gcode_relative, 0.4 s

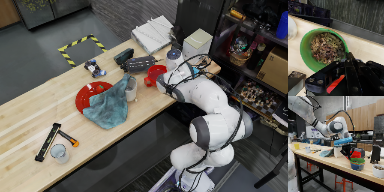R 347 -286 69, 1 -24 -97, -10 97 -24, 3. Camera -121 493 1246, 39 -42 -82, -73 -69 0

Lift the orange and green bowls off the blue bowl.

G91 G1 X1.0 Y-0.3 Z41.7 A0.0 B-0.2 C-0.1 S0.0
